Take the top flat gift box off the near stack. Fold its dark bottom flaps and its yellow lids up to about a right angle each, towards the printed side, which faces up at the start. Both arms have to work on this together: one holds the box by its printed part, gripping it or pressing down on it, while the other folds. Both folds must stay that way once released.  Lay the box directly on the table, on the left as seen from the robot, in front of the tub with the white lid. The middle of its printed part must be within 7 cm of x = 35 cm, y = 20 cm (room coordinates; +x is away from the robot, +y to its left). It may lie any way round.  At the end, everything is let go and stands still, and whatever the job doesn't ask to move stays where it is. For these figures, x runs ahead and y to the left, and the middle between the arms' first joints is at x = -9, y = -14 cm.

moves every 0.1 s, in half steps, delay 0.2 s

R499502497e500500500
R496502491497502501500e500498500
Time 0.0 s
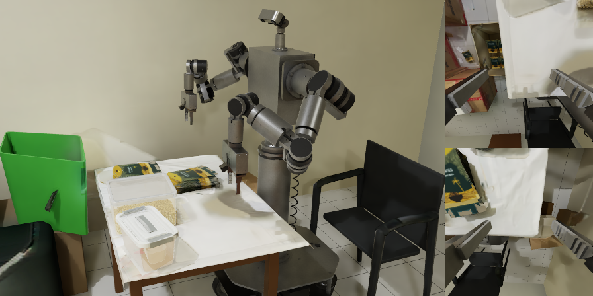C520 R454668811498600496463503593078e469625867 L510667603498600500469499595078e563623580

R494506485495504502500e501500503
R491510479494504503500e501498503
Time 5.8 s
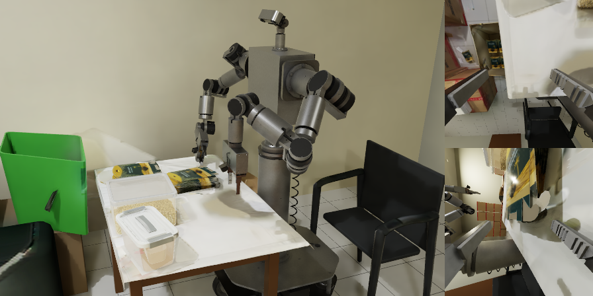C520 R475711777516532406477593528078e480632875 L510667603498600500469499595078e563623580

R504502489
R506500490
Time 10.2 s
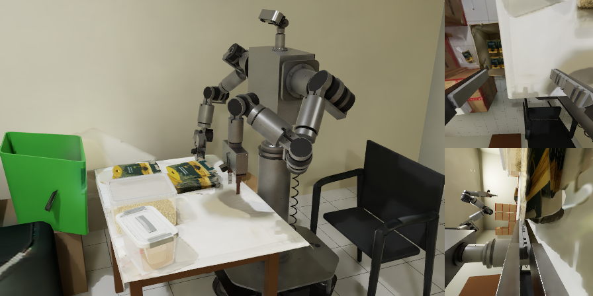C520 R475708777519512403487599509001e482640865 L510667603498600500469499595078e563623580

R498502503
R498500503
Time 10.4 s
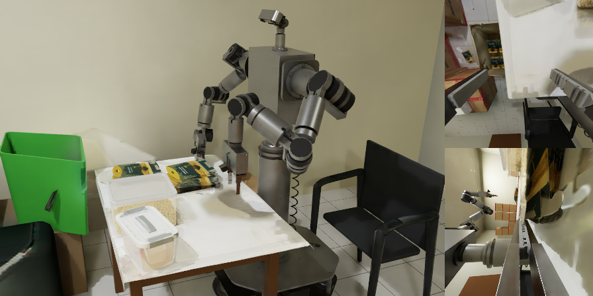C520 R474708778519512403487599510001e482640865 L510667603498600500469499595078e563623580

R498500503
R498500503
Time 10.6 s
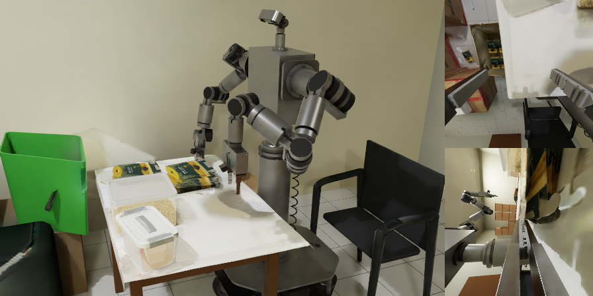C520 R474708778519512403487599510001e482640865 L510667603498600500469499595078e563623580

R498500503
R498502503
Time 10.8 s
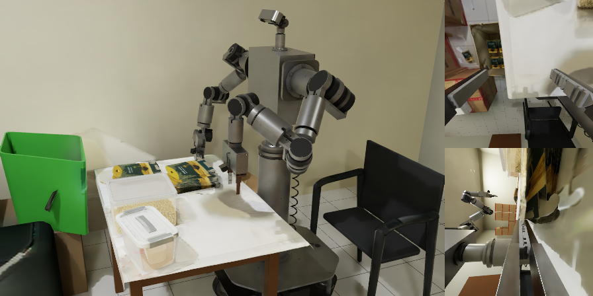C520 R474708778519512403487599510001e482640865 L510667603498600500469499595078e563623580

R495502504
R495500504
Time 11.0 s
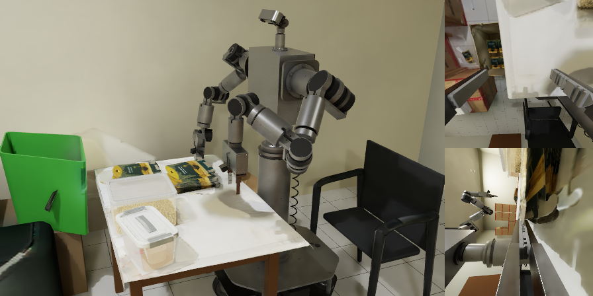C520 R473708779519512403487599510001e482640865 L510667603498600500469499595078e563623580

R498500503
hold
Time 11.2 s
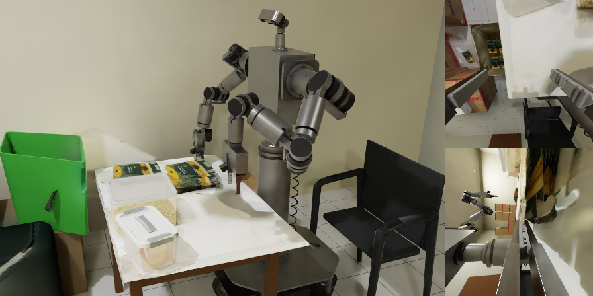C520 R473708779519512403487599510001e482641865 L510667603498600500469499595078e563623580

hold
hold
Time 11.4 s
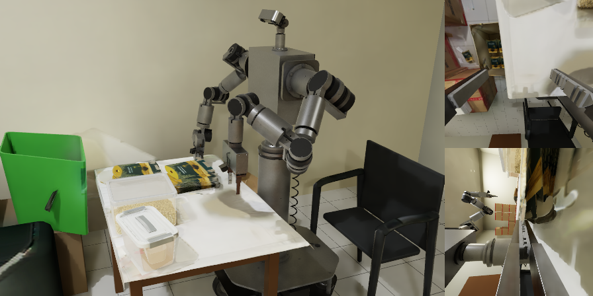C520 R473708779519512403487599510001e482641865 L510667603498600500469499595078e563623580

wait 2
R497504505502500501514
R494508510503500502514
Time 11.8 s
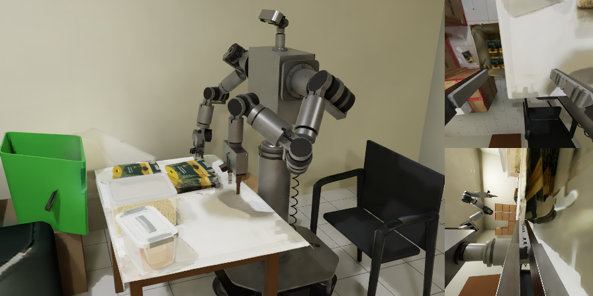C520 R473708780519512403487599510006e482641865 L510667603498600500469499595078e563623580

R494512506510500506520
R496516503516500509516
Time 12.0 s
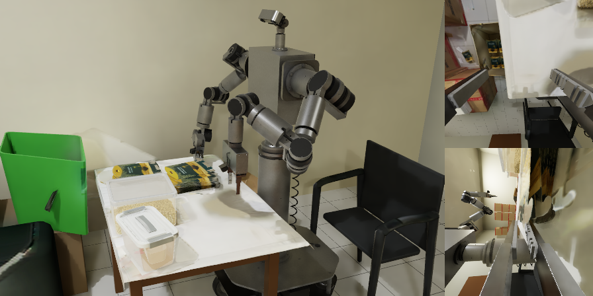C520 R473709780519513403487599511015e482640865 L510667603498600500469499595078e563623580

R495520504520502513513
R495524504525502516510
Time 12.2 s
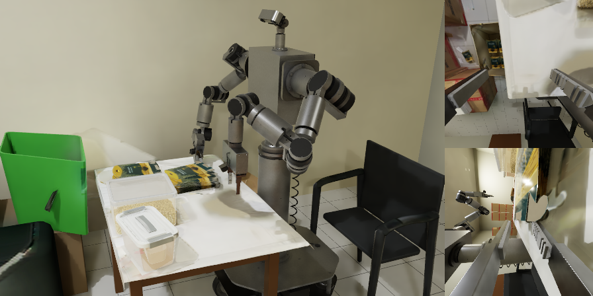C520 R472711781518520404484597517031e481638868 L510667603498600500469499595078e563623580

R494526506525502516500
R494524506523502515500
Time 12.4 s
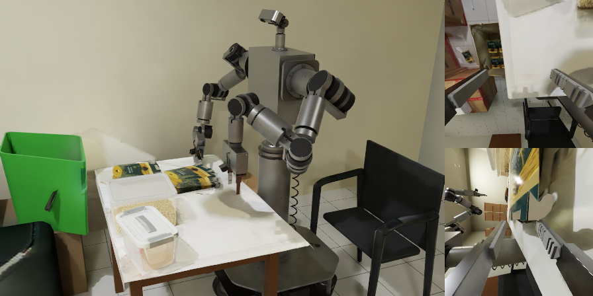C520 R472714781516530406478594526040e480634872 L510667603498600500469499595078e563623580

R487514499514502508500
R480506491
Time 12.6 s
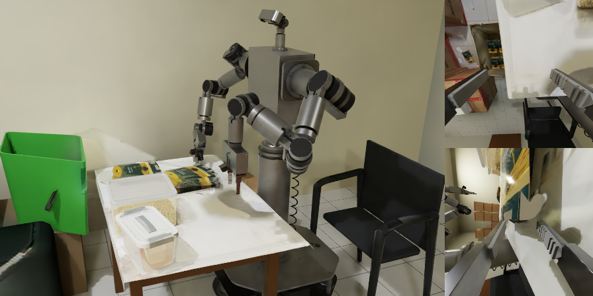C520 R471717782514539409473590535040e480631874 L510667603498600500469499595078e563623580

R479504488501502503500
R478502486
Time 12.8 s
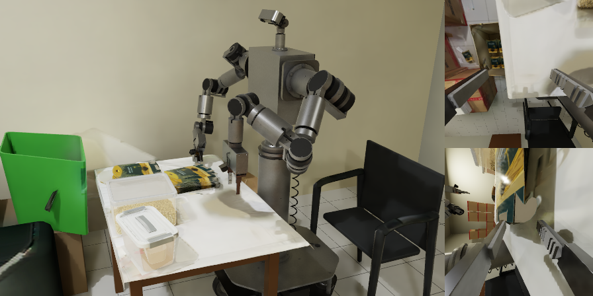C520 R469717780513541410472589536040e479631874 L510667603498600500469499595078e563623580

R481502485501502503500
R483500481
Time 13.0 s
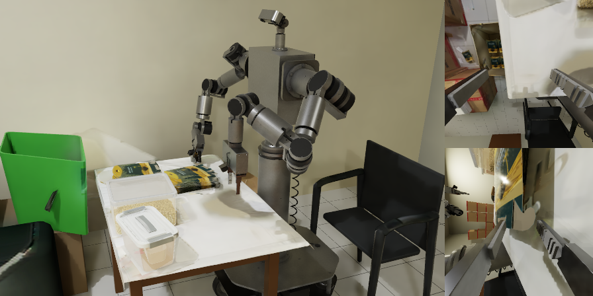C520 R466718779512541410471588537040e478631873 L510667603498600500469499595078e563623580

R484498480499502502500
R485498478499504502500
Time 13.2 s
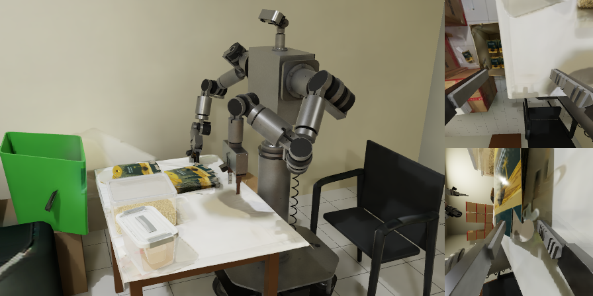C520 R465718778511541410471588537040e478632872 L510667603498600500469499595078e563623580

R487498479
R487498479500502500500
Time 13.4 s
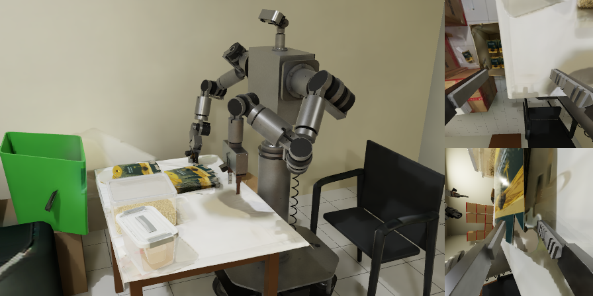C520 R463717775509541409471588537040e478632871 L510667603498600500469499595078e563623580

R485498478497502501495
R487498479497502501495
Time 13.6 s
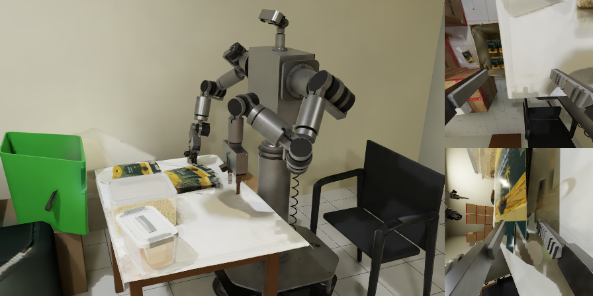C520 R462717773509541409471588537040e477633869 L510667603498600500469499595078e563623580

R487498479
R486498481500502500500
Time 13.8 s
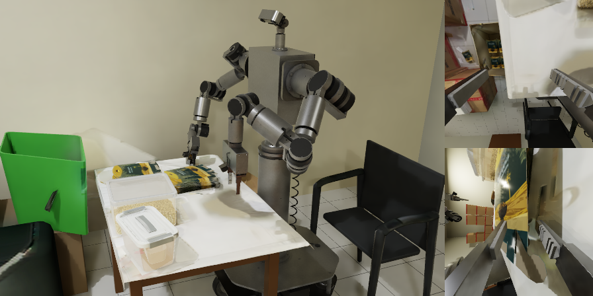C520 R461717771508540409471589536036e476633868 L510667603498600500469499595078e563623580

R485496482500502500494
R485496482500500500494
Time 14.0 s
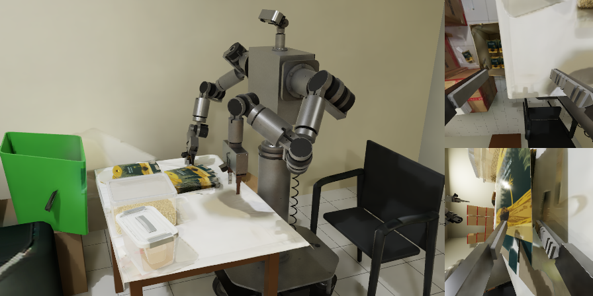C520 R459717768507540409472589537036e476634866 L510667603498600500469499595078e563623580

R490496490499500502480
R499496497499500502481
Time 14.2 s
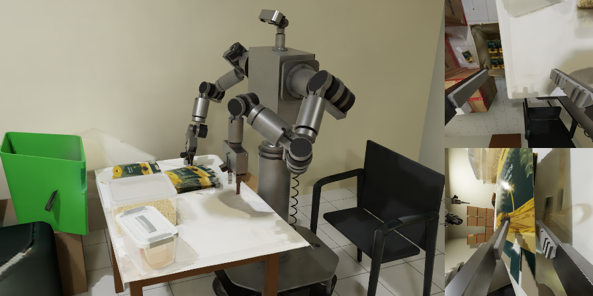C520 R457716766507540409472589537032e475634865 L510667603498600500469499595078e563623580

R500494500498500499482
R500490500495500497484
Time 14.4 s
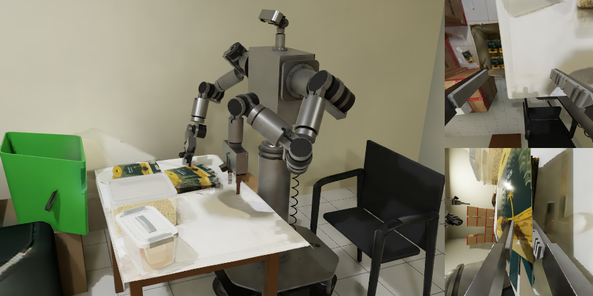C520 R457716766507540409471589536016e475634864 L510667603498600500469499595078e563623580

R501484503487500490487
R499480502482498488489
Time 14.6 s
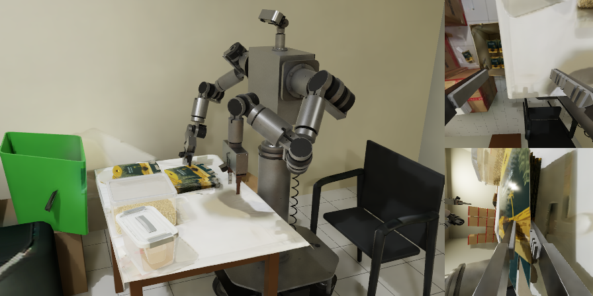C520 R457714766507537407472590534012e475634864 L510667603498600500469499595078e563623580

R502480501481498489491
R504476497481498489493
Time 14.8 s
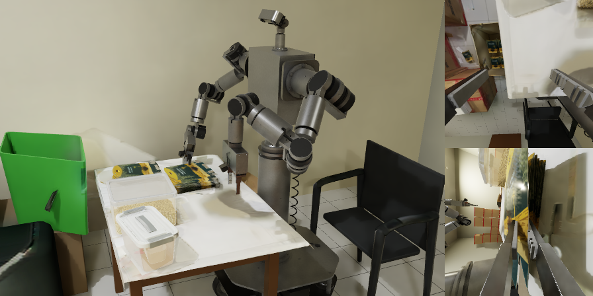C520 R456712766509530405476593527008e475636862 L510667603498600500469499595078e563623580

R503476499487500490495
R503476499492500493500
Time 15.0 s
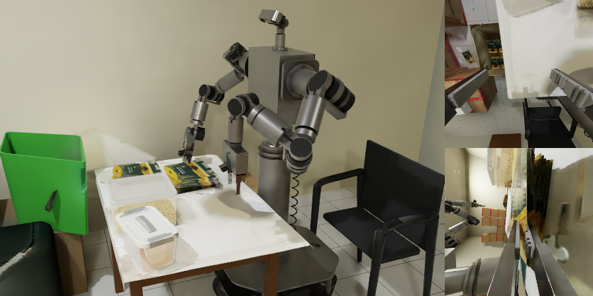C520 R457709766511523403480596520004e476637860 L510667603498600500469499595078e563623580

R502476501495500497500
R502476501497500498500
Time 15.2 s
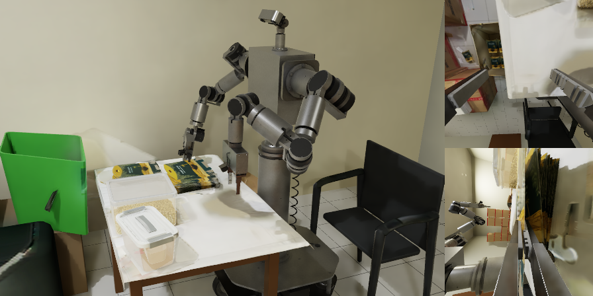C520 R457707766511520403483597518002e476638860 L510667603498600500469499595078e563623580

R499476502497500498500
R499476502497500498500
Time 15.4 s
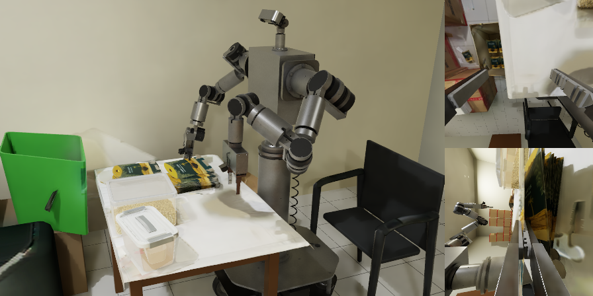C520 R457704766511518402484597516002e476637861 L510667603498600500469499595078e563623580

R500486500
hold
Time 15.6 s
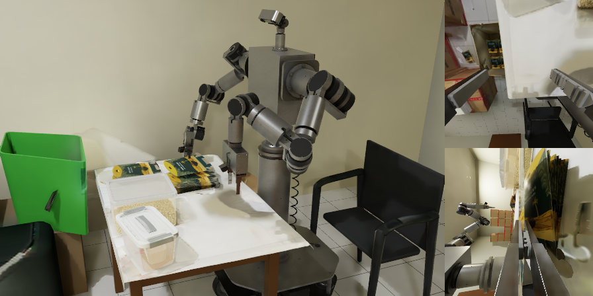C520 R457702766511517402485598515002e475636862 L510667603498600500469499595078e563623580

hold
hold
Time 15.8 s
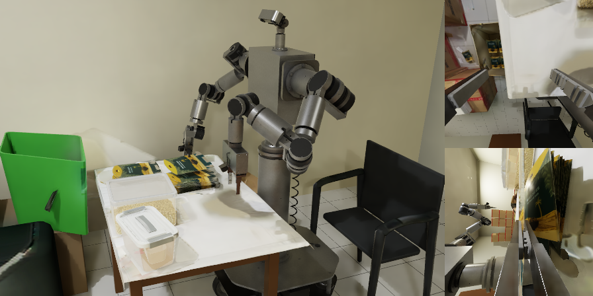C520 R457701766511517402485598515002e475635863 L510667603498600500469499595078e563623580

R515502490498500499499e507508499
R553506463492504498500e525524500
R597504433488510493499e548542504
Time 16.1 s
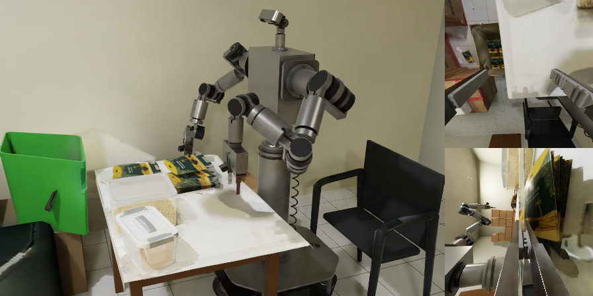C520 R457701766511516402485598514002e476636863 L510667603498600500469499595078e563623580

R628492414488514489499e570552509
R644472411487514486499e589556513
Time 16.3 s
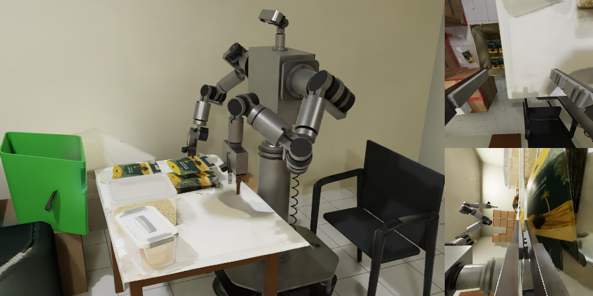C520 R468702758508511401487599510002e481640864 L510667603498600500469499595078e563623580

R637450418488516484499e604552515
R618434435492516486500e608542519
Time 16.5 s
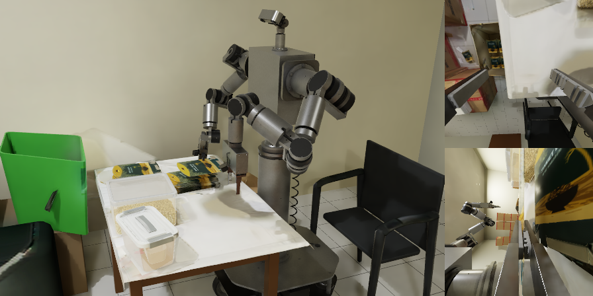C520 R487697746502505400492600505002e493647865 L510667603498600500469499595078e563623580

R590430454495514488499e601528520
R559436471496510491499e581516515
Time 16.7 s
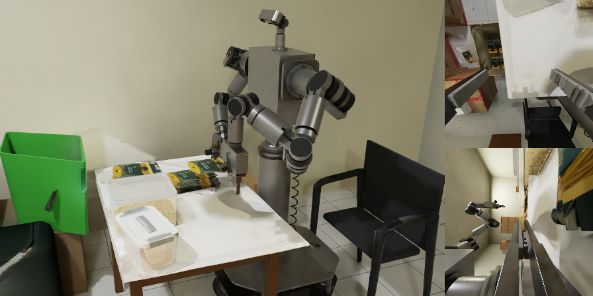C520 R499690739496503400496600503002e504651867 L510667603498600500469499595078e563623580

R530460487497506494500e550508509
R510486499e519502504
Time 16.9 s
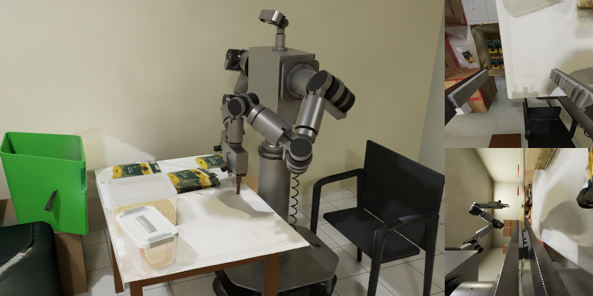C520 R504684737493501400499600501002e511653869 L510667603498600500469499595078e563623580

hold
hold
